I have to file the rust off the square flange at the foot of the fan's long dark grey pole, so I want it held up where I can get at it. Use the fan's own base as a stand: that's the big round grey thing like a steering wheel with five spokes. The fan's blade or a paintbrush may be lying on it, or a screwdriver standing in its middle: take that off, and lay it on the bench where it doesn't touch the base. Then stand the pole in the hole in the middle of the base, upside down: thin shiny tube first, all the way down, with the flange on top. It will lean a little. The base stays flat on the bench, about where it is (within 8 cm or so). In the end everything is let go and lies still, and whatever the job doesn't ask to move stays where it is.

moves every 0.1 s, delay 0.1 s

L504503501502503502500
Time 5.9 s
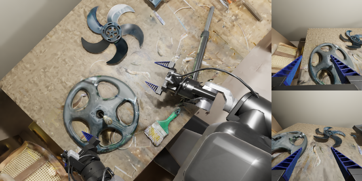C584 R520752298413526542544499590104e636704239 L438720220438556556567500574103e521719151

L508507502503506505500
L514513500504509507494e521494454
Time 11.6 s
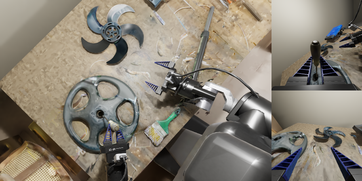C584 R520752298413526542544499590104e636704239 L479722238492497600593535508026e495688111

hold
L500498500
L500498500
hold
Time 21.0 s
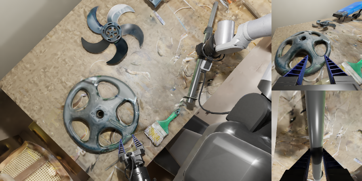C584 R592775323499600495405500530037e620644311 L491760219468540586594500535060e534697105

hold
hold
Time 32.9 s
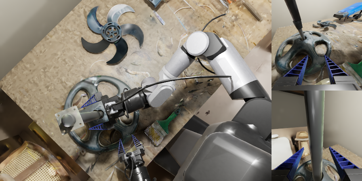C584 R452712243407500464464500593096e561673304 L491761219467540586593500535060e534698105

R500502501
hold
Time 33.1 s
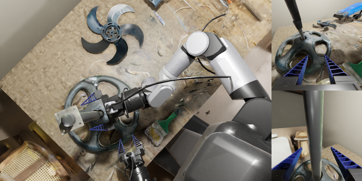C584 R451713244406500465465500594103e561673304 L491761219467540586593500535060e534698105

hold
hold
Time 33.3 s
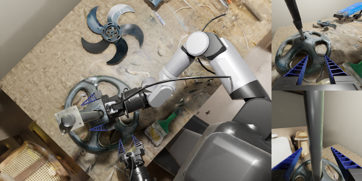C584 R452713243407500464464500593103e561673304 L491761219467540586593500535060e534698105

R510501503
R519501507
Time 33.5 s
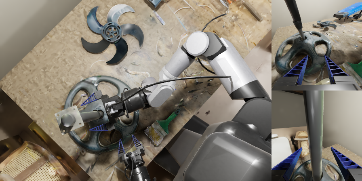C584 R452713243407500464464500593103e562673305 L491761219467540586593500535060e534698105

R524501510
R523500508
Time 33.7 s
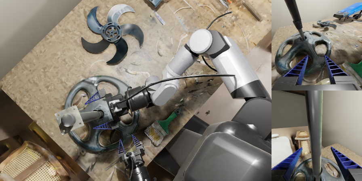C584 R456713245407500464464500593103e565672307 L491761219467540586593500535060e534698105

R519501507
R516501505
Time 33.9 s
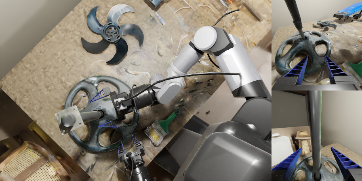C584 R462713247407500464464500593103e569671309 L491761219467540586593500535060e534698105

R511500504
R509500503
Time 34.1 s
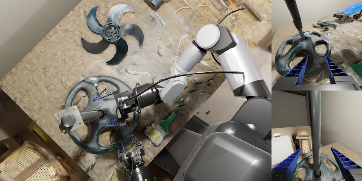C584 R464713248407500464464500593103e571671310 L491761219467540586593500535060e534698105

R508500503
R508501503
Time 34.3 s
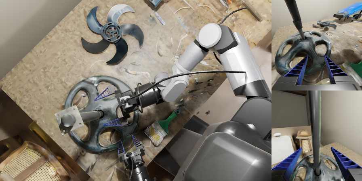C584 R466713249407500464464500593103e572670310 L491761219467540586593500535060e534698105

R507500503
R507500503
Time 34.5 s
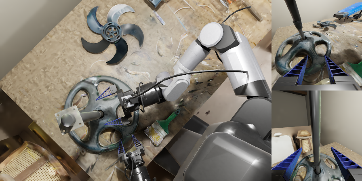C584 R467713249407500464464500593103e573670311 L491761219467540586593500535060e534698105

R507500503e510502502
R505500502e508503501
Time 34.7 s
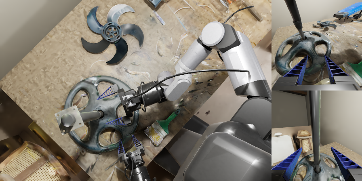C584 R468713250407500464464500593103e575670311 L491761219467540586593500535060e534698105

R501499501
R500499500
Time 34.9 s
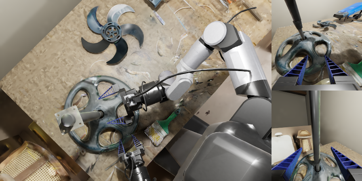C584 R469713250407501464464501593103e576670311 L491761219467540586593500535060e534698105

hold
hold
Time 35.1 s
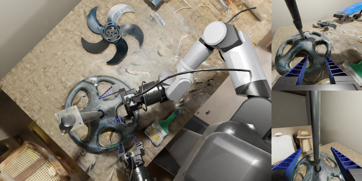C584 R469713250407500464464501593103e576670311 L491761219467540586593500535060e534698105

hold
hold
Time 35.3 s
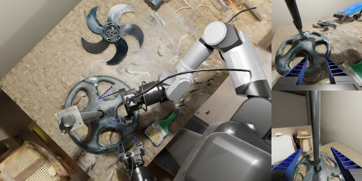C584 R469713250407500464464501593103e576670311 L491761219467540586593500535060e534698105

hold
hold
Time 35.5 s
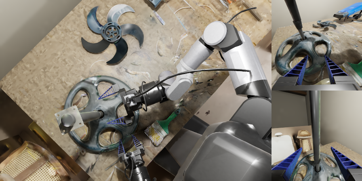C584 R469713250407500464464501593103e576670311 L491761219467540586593500535060e534698105

hold
hold
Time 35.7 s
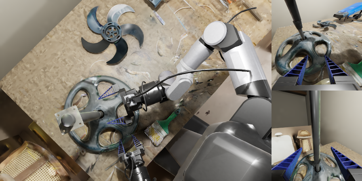C584 R469713250407500464464501593103e576670311 L491761219467540586593500535060e534698105

hold
hold
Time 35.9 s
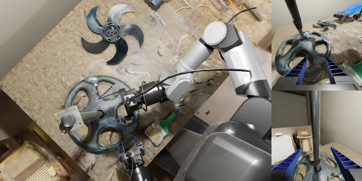C584 R469713250407500464464501593103e576670311 L491761219467540586593500535060e534698105

hold
hold
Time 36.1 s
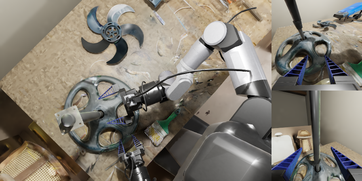C584 R469713250407500464464501593103e576670311 L491761219467540586593500535060e534698105

done
